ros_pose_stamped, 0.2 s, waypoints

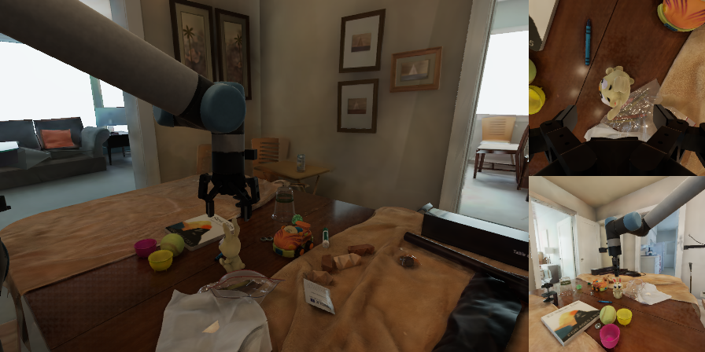R 469 78 149, -8 -5 -100, 53 -85 0, 85. Camera 116 -452 419, 64 72 -26, 75 -66 -1
pose: {position: {x: 0.4694, y: 0.0781, z: 0.1493}, orientation: {x: 0.960, y: 0.276, z: -0.045, w: 0.015}}
gripper: {position: 0.0849}

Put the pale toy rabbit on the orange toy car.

pose: {position: {x: 0.4682, y: 0.0784, z: 0.0933}, orientation: {x: 0.961, y: 0.271, z: -0.045, w: 0.014}}
gripper: {position: 0.0680}
